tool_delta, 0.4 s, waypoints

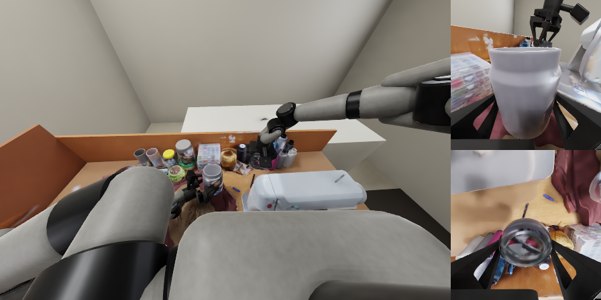R 155 464 384, -1 100 -1, -100 -1 7, 82. L -62 524 302, 82 12 56, 57 -16 -81, 86. Base. Camera 653, 0 72 70, 100 0 0

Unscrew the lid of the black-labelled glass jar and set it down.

R486448525500499509460 L502501492485490490459
